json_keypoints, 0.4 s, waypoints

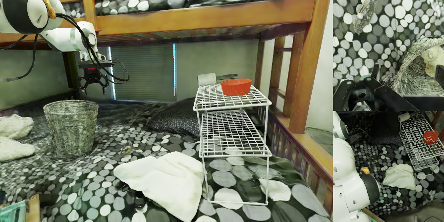R 418 536 346, -1 -1 -100, -99 14 1, 82. Camera 220 -480 544, 50 81 -30, 84 -54 -4
{"arm": {"points": [419.1, 537.6, 466.1, 468.6, 529.1, 345.8, 367.6, 543.0, 346.4]}}

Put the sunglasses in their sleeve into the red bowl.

{"arm": {"points": [499.0, 474.4, 333.5, 534.8, 435.5, 214.5, 453.1, 495.3, 213.5]}}
